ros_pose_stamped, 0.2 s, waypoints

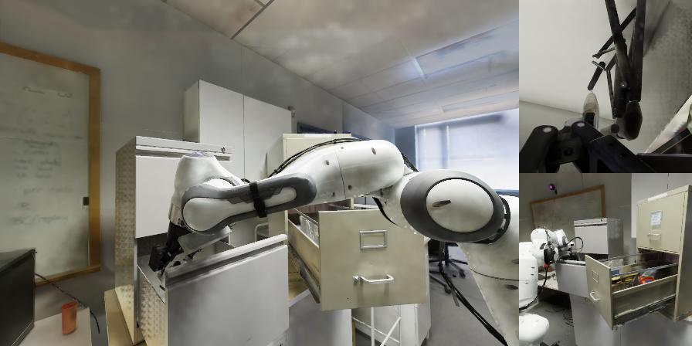R 648 377 269, 39 8 -92, -32 95 -6, 80. Camera 46 516 538, 80 -59 3, -59 -80 -2
pose: {position: {x: 0.6477, y: 0.3774, z: 0.2692}, orientation: {x: -0.164, y: 0.965, z: 0.006, w: 0.206}}
gripper: {position: 0.0795}

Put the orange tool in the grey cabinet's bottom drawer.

pose: {position: {x: 0.6472, y: 0.3766, z: 0.2752}, orientation: {x: -0.164, y: 0.965, z: 0.006, w: 0.207}}
gripper: {position: 0.0887}
